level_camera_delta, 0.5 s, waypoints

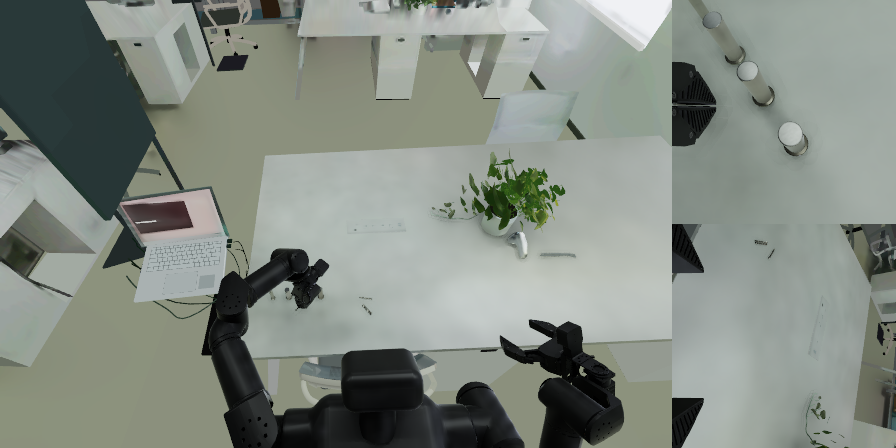R 501 962 385, -34 59 73, 91 0 42, 108. L -168 1183 582, -27 96 10, 78 28 -56, 2. Camera 1234, -2 77 64, 100 3 0

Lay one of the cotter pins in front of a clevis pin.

L397504504528444514498
